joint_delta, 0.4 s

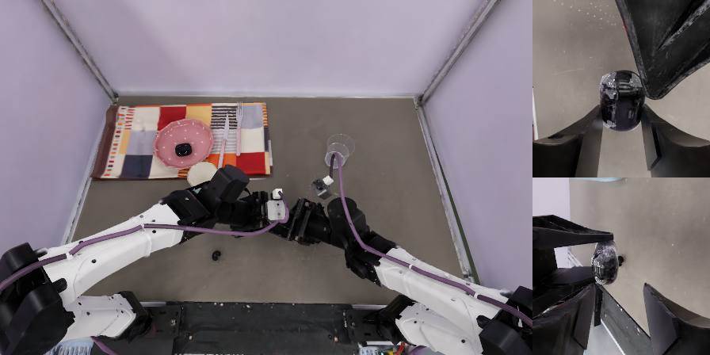R joints 37 71 24 19 -20 57, 212 -34 121, 44 78 -45, 10 -54 -83, 51. L joints -45 86 55 -22 23 35, 230 14 116, 12 -67 -74, -99 -7 -9, 40. Camera 12 -10 801, 45 1 -89, 1 -100 0

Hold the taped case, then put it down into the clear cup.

R505529521535516509501 L500498500506504503480
